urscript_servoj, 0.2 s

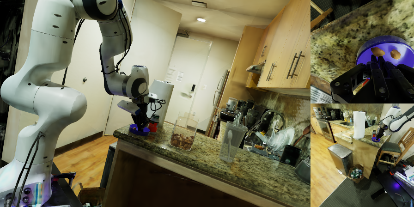R joints 42 -5 -32 -146 -17 160 21, 520 100 17, 34 1 -94, -5 100 -1, 9. Camera -205 -668 351, 70 69 -16, 71 -66 26
servoj([0.7346, -0.0897, -0.5564, -2.5446, -0.3011, 2.7962, 0.3705])
rq_move(228)

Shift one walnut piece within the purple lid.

servoj([0.7271, -0.1289, -0.5509, -2.5726, -0.3264, 2.7919, 0.4039])
rq_move(229)
